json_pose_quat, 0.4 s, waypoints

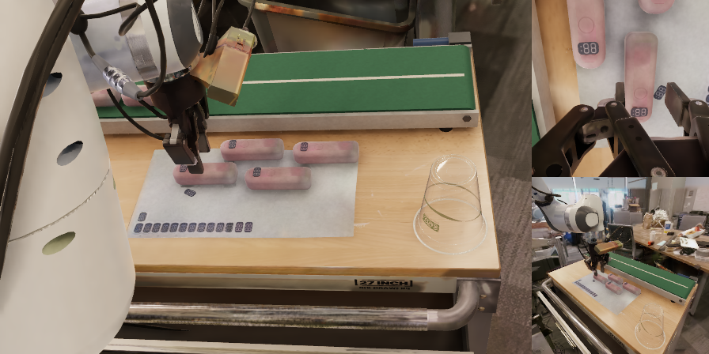R 512 110 51, -1 1 -100, -100 -2 1, 41. Camera -120 -195 697, 66 22 -72, 15 -98 -16
{"arm": {"position": [0.512, 0.110, 0.051], "rotation": [0.000, 0.713, -0.701, -0.005], "gripper": 0.041}}

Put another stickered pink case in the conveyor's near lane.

{"arm": {"position": [0.513, 0.109, 0.023], "rotation": [0.000, 0.712, -0.702, -0.003]}}
